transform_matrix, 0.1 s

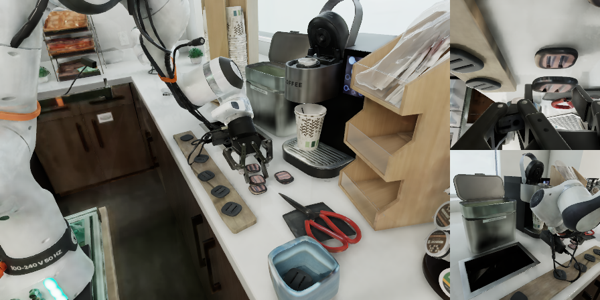R 502 -15 46, -13 -75 -65, 99 -16 -1, 44. Camera 206 -551 478, 32 81 -49, 91 -42 -9
matrix: 0.093 0.987 -0.130 0.502 0.639 -0.159 -0.752 -0.015 -0.764 -0.013 -0.646 0.046; gripper: 0.044

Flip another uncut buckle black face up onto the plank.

matrix: 0.094 0.988 -0.125 0.502 0.644 -0.156 -0.749 -0.014 -0.760 -0.010 -0.650 0.047; gripper: 0.003
